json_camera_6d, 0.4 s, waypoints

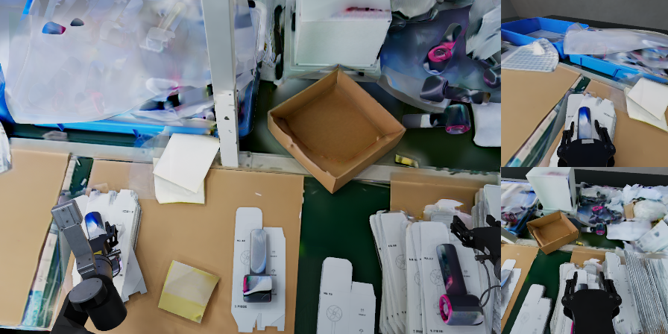R 417 103 926, -1 -37 93, 100 -2 0, 54. L -338 143 1083, -29 -34 89, 92 -36 16, 51. Camera 1052, 0 -39 -92
{"right": {"position": [0.417, 0.103, 0.926], "rotation": [-0.018, -0.930, -0.367, 1.000, -0.021, 0.003], "gripper": 0.054}, "left": {"position": [-0.338, 0.143, 1.083], "rotation": [-0.270, -0.866, -0.422, 0.918, -0.363, 0.159], "gripper": 0.051}}

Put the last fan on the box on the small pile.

{"right": {"position": [0.417, 0.103, 0.926], "rotation": [-0.018, -0.930, -0.367, 1.000, -0.021, 0.003], "gripper": 0.055}, "left": {"position": [-0.337, 0.141, 1.075], "rotation": [-0.270, -0.866, -0.421, 0.918, -0.363, 0.158], "gripper": 0.052}}
